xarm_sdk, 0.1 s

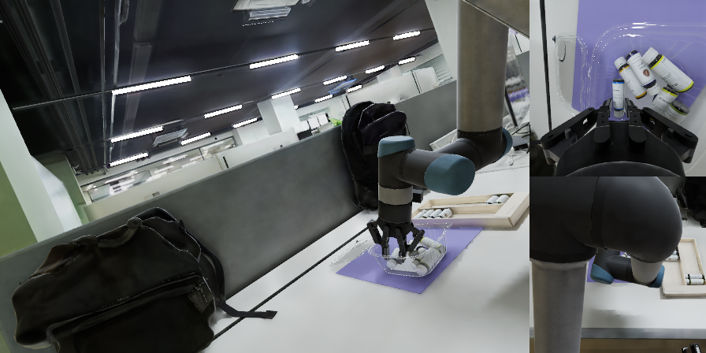R 560 31 31, 33 8 -94, -91 -23 -34, 27. Camera 71 598 381, 86 -51 -5, -49 -79 -37
arm.set_servo_cartesian([559.9, 31.4, 31.0, -159.9, -0.1, -75.8])
arm.set_gripper_position(273)

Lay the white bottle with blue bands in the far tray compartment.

arm.set_servo_cartesian([560.0, 31.3, 38.6, -160.0, -0.1, -75.8])
arm.set_gripper_position(1)
